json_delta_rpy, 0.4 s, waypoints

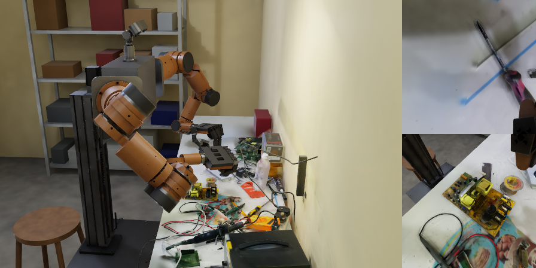R 319 -20 135, -31 45 -84, -94 0 34, 68, tips -95 -70 152, -115 -139 154, -92 -160 152, -37 -90 43, -19 -109 35. L 259 399 59, 8 -37 -92, 99 10 5, 41, tips -96 76 147, -97 118 153, -72 134 149, -37 90 42, -18 109 35. Camera 435 -1776 951, -10 93 -34, 99 11 0

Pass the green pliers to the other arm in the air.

{"right": {"position": {"x": 0.0, "y": 0.0, "z": -0.1}, "rotation": {"roll": 0.0, "pitch": -0.1, "yaw": -0.1}, "grip": 0.45, "index": {"index_x": -0.7, "index_y": -0.8, "index_z": -0.1}, "middle": {"middle_x": -0.3, "middle_y": -0.3, "middle_z": 0.0}, "little": {"little_x": -0.3, "little_y": -0.2, "little_z": -0.6}}, "left": {"position": {"x": 0.0, "y": 0.4, "z": 17.5}, "rotation": {"roll": 0.0, "pitch": 0.0, "yaw": -0.1}, "thumb": {"thumb_x": 0.1, "thumb_y": 0.1, "thumb_z": -0.1}, "ring": {"ring_x": 0.0, "ring_y": 0.1, "ring_z": 0.2}, "little": {"little_x": -0.3, "little_y": 0.3, "little_z": -0.4}}}
